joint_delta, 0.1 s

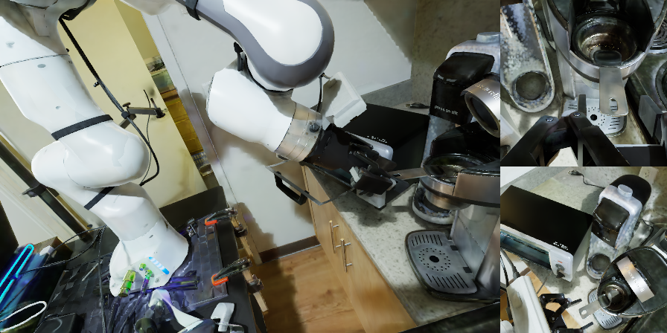R joints -117 -10 97 -135 162 171 26, 529 -224 277, 72 -31 -62, -39 -92 0, 54. Camera 273 -509 588, 6 84 -54, 93 -25 -28

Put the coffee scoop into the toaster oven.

R516493486496484496525459
